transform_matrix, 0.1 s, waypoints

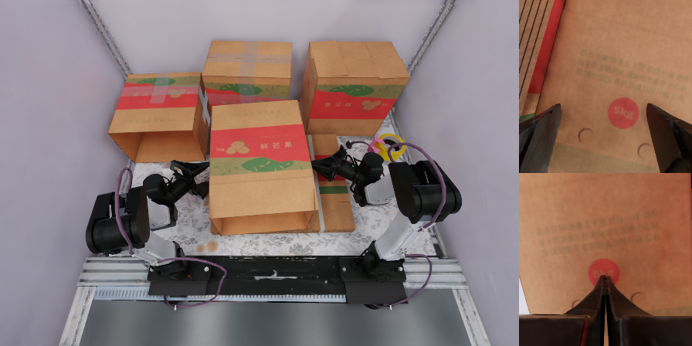R 327 -132 140, 55 83 -8, -14 -1 -99, 0. L 302 224 117, 79 -58 -18, 25 3 97, 86. Camera -113 29 855, 49 2 -87, 0 -100 -2
right matrix: 0.824 -0.137 0.549 0.327 -0.555 -0.006 0.832 -0.132 -0.111 -0.990 -0.081 0.140; gripper: 0.000
left matrix: 0.558 0.245 0.793 0.302 0.813 0.029 -0.581 0.224 -0.165 0.969 -0.183 0.117; gripper: 0.086

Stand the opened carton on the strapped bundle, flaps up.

right matrix: 0.825 -0.138 0.548 0.328 -0.555 -0.011 0.832 -0.132 -0.109 -0.990 -0.085 0.140
left matrix: 0.607 0.145 0.781 0.295 0.787 0.024 -0.616 0.224 -0.108 0.989 -0.099 0.135; gripper: 0.087
